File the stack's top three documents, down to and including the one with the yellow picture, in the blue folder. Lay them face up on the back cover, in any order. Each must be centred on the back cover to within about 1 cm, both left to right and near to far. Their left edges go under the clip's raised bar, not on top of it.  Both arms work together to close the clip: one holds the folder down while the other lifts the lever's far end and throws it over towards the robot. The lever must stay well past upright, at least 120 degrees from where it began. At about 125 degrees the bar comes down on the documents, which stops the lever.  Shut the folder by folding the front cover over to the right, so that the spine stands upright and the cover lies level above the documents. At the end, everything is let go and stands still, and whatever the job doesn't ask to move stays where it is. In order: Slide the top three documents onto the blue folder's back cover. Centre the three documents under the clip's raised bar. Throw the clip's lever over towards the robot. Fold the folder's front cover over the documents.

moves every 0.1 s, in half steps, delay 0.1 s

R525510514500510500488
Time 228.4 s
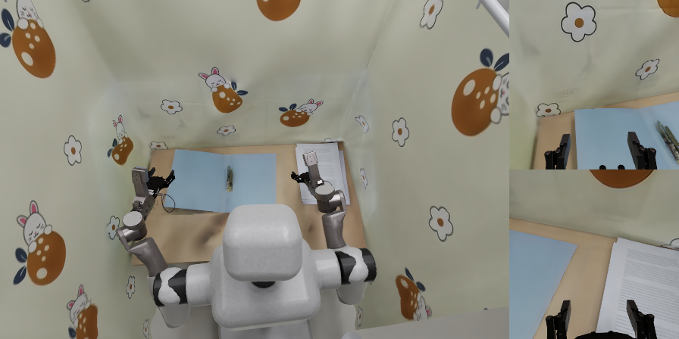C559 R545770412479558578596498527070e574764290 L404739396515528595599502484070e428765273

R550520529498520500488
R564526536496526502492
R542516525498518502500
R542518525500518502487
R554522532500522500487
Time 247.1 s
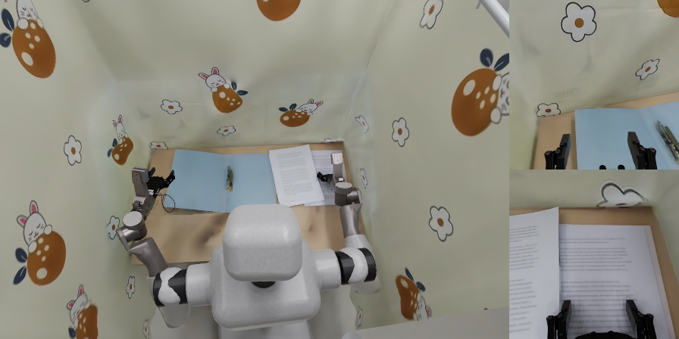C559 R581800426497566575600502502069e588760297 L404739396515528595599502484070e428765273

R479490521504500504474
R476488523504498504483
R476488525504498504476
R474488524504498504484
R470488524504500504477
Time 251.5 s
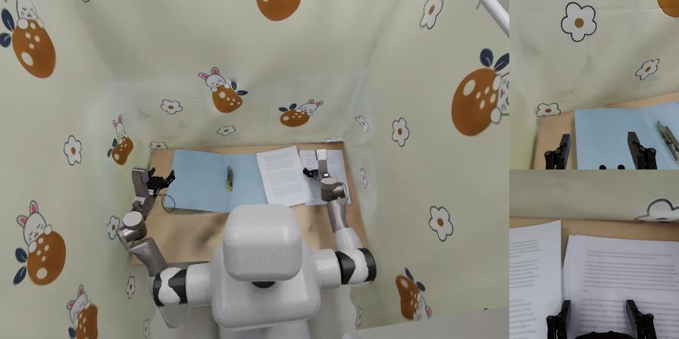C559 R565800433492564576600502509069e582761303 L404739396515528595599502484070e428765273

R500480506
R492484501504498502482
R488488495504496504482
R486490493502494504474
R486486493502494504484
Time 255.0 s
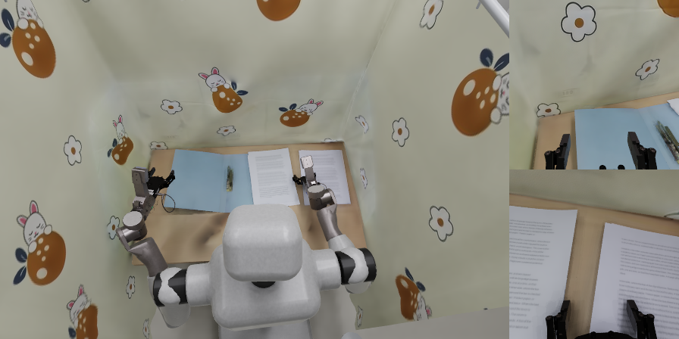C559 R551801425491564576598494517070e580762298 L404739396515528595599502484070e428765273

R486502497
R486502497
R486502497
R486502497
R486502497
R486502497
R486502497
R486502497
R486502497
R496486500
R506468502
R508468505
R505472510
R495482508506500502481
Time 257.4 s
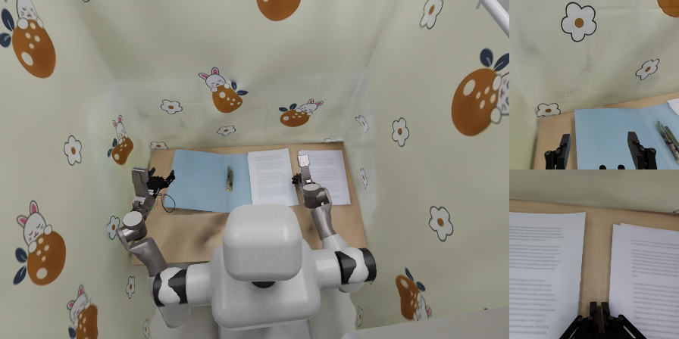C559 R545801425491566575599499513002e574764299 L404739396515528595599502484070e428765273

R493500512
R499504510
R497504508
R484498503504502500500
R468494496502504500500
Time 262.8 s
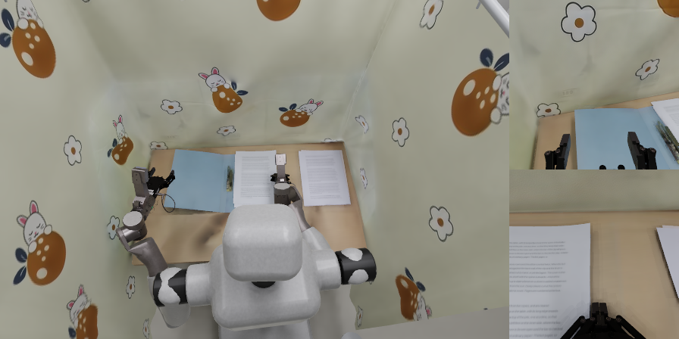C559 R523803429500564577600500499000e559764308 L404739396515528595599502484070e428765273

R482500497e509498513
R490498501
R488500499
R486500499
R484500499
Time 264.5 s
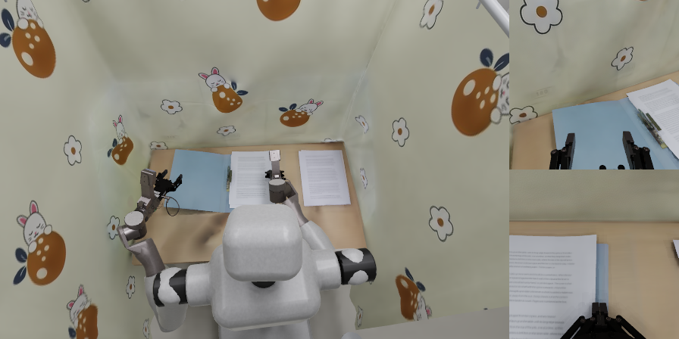C559 R515799433496564576600501505000e560762316 L414748397532530590594504465056e424763270

R464488558504486498500 L544552499494526502489
R460490562504486498500 L548556501494528502490
R464490556502488498500 L542552501494526502494
R460486556502486500500 L542548501494526504490
R458486559502484500500 L546550501496528504490
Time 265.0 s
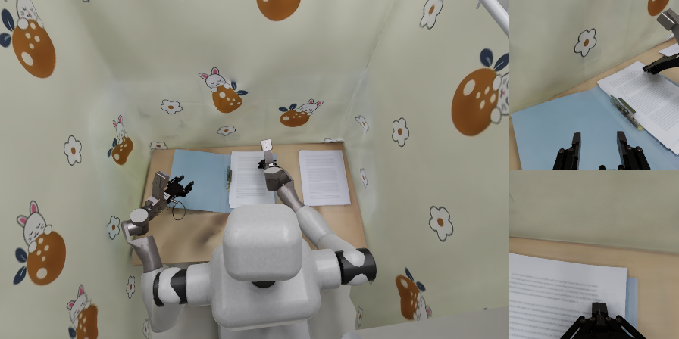C559 R505798447487563576599500517000e558756330 L425761397551535579583504445043e418761270

R464488556504488500500 L544546501496526504493
R464490554504488500500 L544548501494526504489e457482517
R462494554502486500500e478450557 L548552503494528504491e448478523
R469492548502490498500e479452551 L538550502494524504494
R482496535 L540548501496526504489
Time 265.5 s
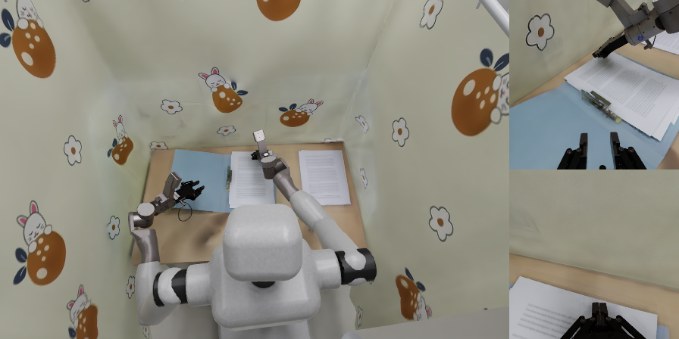C559 R496796460477562575596501529000e554747342 L437772397567539563568504426027e409758275

R482504523 L546550501496530504490
R487508515 L542546503494526504494e465480538
R487506517 L542546503496524504491e465478542
R487510519 L542554501496528506491
R489508515 L540548499494526502494
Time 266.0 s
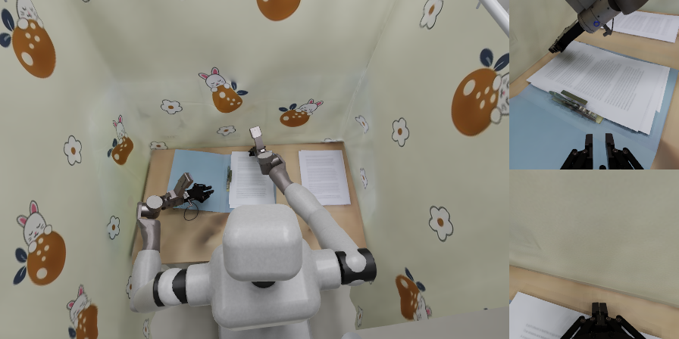C559 R492798465477562575596500530000e548740347 L447784397578543545548503413012e403755284

R493502508 L536542504496524502490
R498498504 L536542504496524502491e484480555
L534540504496520502500e481476553
Re507492508 L514528503498512506500
Re509492509 L508522501
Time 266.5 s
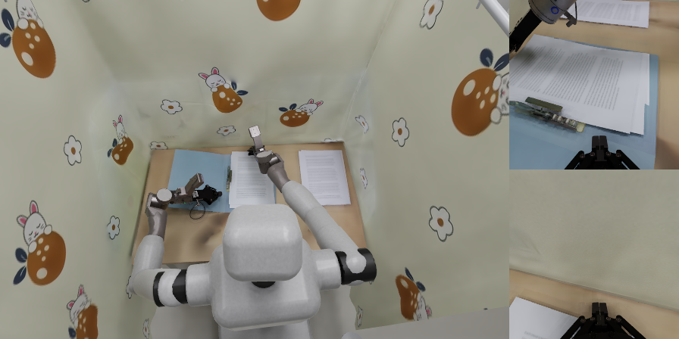C559 R491799466476562575596501530000e545738349 L456794397585546527530500405000e402751296

R504498504 L504522500
L506520500e488488507
L504518502e481484509
L496520500
L496520498
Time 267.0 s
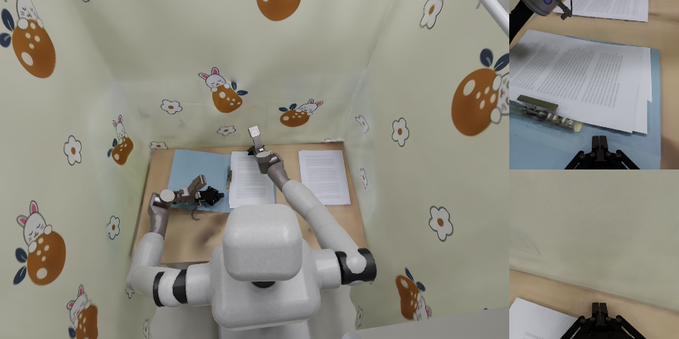C559 R491799467477562575595500530000e546737350 L458798397585546526529501404000e400750299

L498514500
L502510502
L502510502e489488509
L502510502e485486509
Re510494507 L496514498
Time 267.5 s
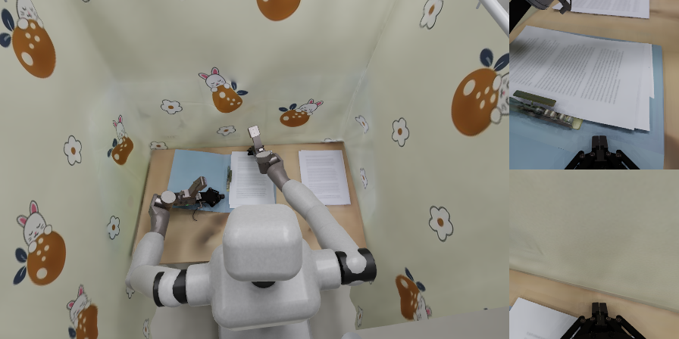C559 R491799467476562575595500530000e546736350 L458802397585546526529500404000e400749300

Re510494507 L498508500
R504498502 L496508500
L496506500
L498506498
L498506498
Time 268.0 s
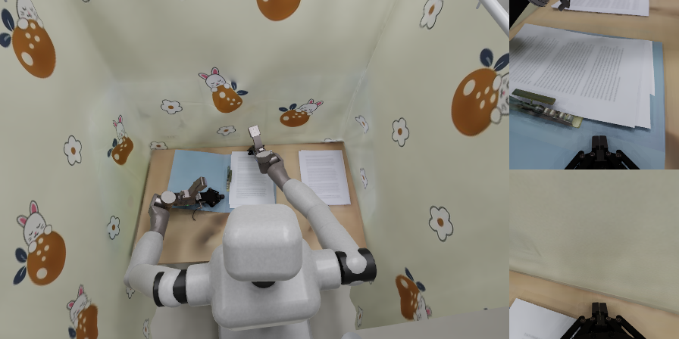C559 R491798467477561575595500530000e547736351 L458802397585546526529501404000e399748300

L498506498
L498506498
L498506498
L498504500
L498504500
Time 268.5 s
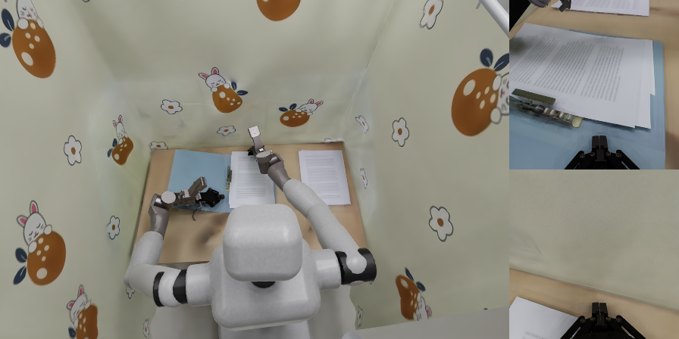C559 R491799466477562575595500530000e547736351 L458802397585546526529501404000e399748300

L498504498
L498504498
L498504498
L498508498
L498510498
L498510498
L498508498
L498508498
L498508498
L498508498
L498508498
L498508498
L498508498
L498508498
L498508498
L498508498
L498508498
L498508498
R500510502 L498508498
R500518506 L498508498
R500520502 L498508498
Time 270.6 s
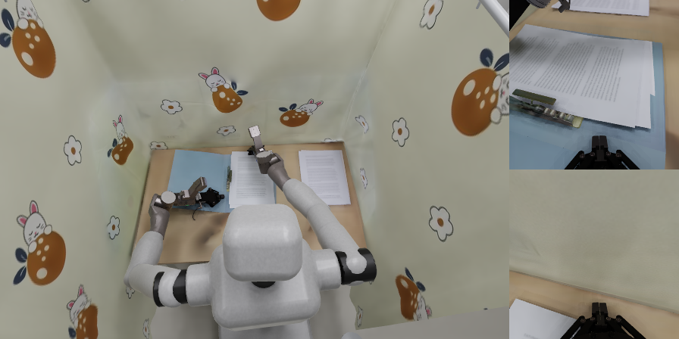C559 R491799467477561576596500530000e547735351 L458802397585546526529501404000e399748301

R498514500 L498508498
R499508490 L498508498
R497504478 L498508498
R499504482 L498508498
R499506482 L498508498
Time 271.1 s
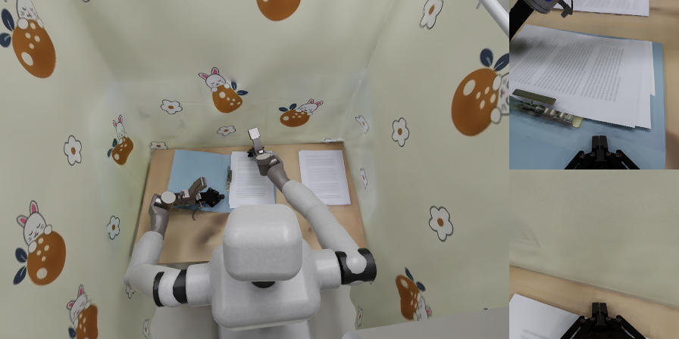C559 R491801466477561576595500530000e547736350 L458802397585546526529501404000e399748301

R499504482 L498508498
R499504480 L498508498
R501506482 L498508498
R501506482e522506497 L498508498
R501506482e522504499 L498508498
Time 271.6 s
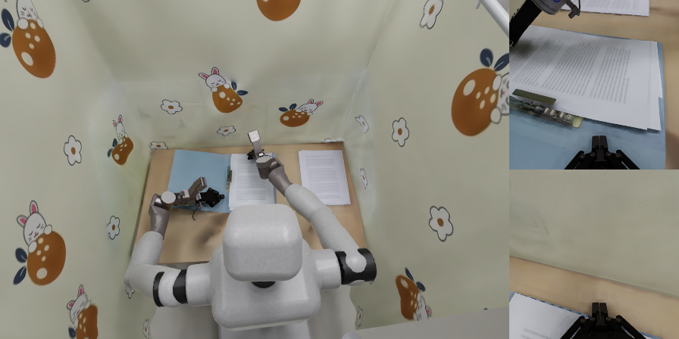C559 R491801462477561576596500529000e551740348 L458802397585546526529501404000e399748301

R501504488 L498508498
R501504492 L498508498
R500506494 L498508498
R500506496 L498508498
R500506498 L498508498
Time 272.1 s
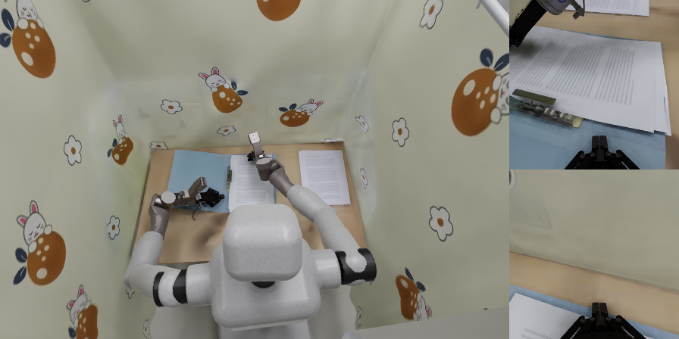C559 R491801460476561576595500530000e553740348 L458802397585546526529501404000e399748301

R500506498 L498508498
R500504498 L498508498
L498508498
L498508498
L498508498
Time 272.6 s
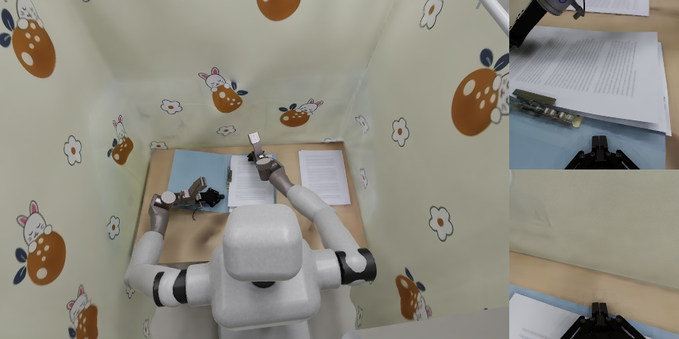C559 R491802460477561575596500530000e553740348 L458802397585546526529501404000e399748301

L498508498
L498508498
L498508498
L498508498
L498508498
L498508498
L498508498
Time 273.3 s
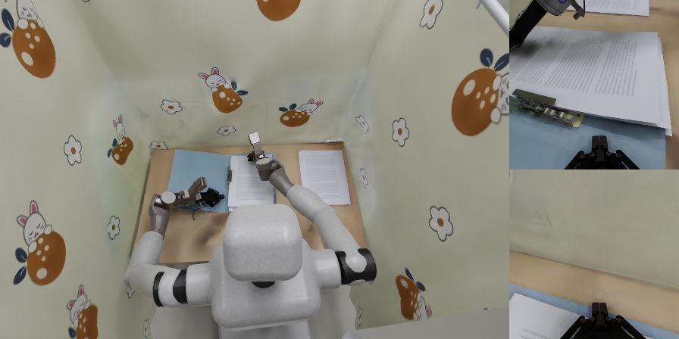C559 R491802460477561575595500530000e553740348 L458802397585546526529501404000e399748300

L498508498
R500498504496494498500 L498486498
R499498510492488497500 L500464496
R499496510490480495500 L520460475502504504514
R503496508488476493500 L541464459506510506506
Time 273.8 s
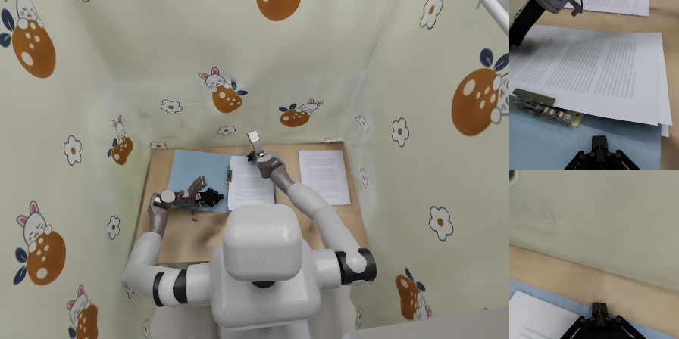C559 R490802460472565571593501536000e553738350 L458800396584548526529500404001e397747299

R507496508490480493500 L543478455504510504500
R509496511493482492500 L543484455504510504500
R505496508493480492500 L548488447504510506500e479486477
R505496508491480491500 L554486443504512506500e479486477
R506496506494490496500 L554488439503512508506
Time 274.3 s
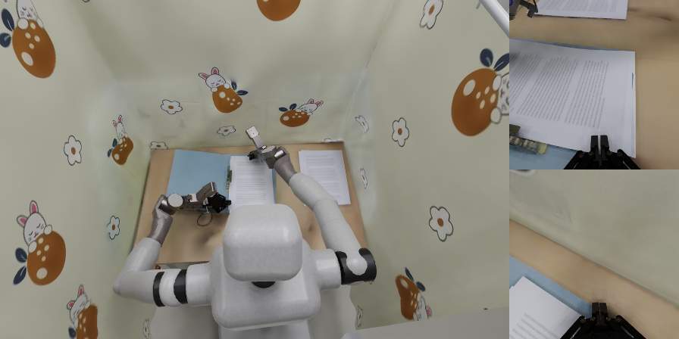C559 R489803460462573557584501554000e552731355 L468796385582552521522504403002e393745292

R506496502 L556488441503512508506
R504498498 L554486441504512506505
L534488464504508502500
R504498502 L532496476502506500500
R504498502 L533504480502504502500
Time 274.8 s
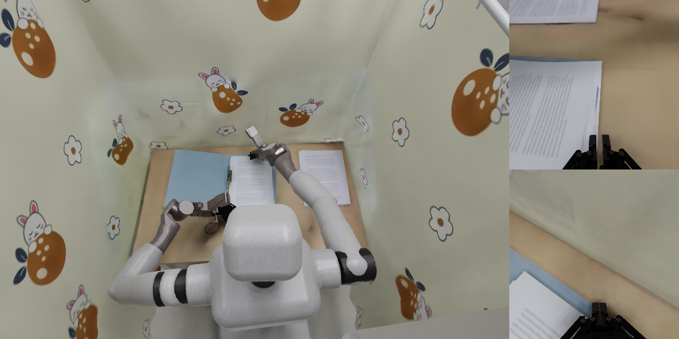C559 R489803460462575555582501557000e551729356 L478795374580557516514507401006e391744288

R504498502 L539502479
R504498502 L531498484502504500500
L525500492
L522502497
L520502499
